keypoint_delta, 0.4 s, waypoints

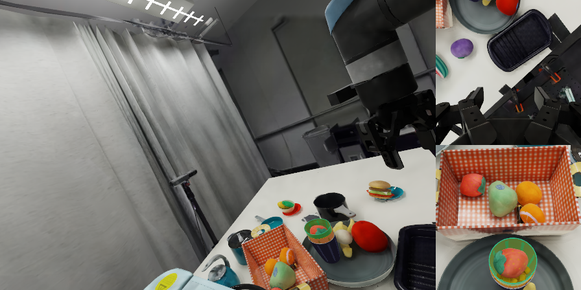R 300 184 335, 1 100 0, 99 -1 11, 69. Camera 517, -3 6 100, 90 43 0

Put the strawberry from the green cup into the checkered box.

R437571633502492501445506493
